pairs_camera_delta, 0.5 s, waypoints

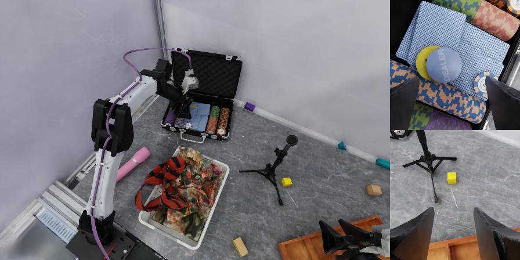R 370 249 564, -7 -71 71, 100 -5 5, 50. L -31 -91 916, 75 30 59, 21 74 -64, 82. Camera 786, 0 -56 -83

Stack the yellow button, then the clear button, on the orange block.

R: position x=-1 y=+0 z=+0 rotation rx=-0.2 ry=-0.2 rz=+0.1 | L: position x=+9 y=-14 z=-8 rotation rx=+3.0 ry=+4.1 rz=+0.2 grip=+1
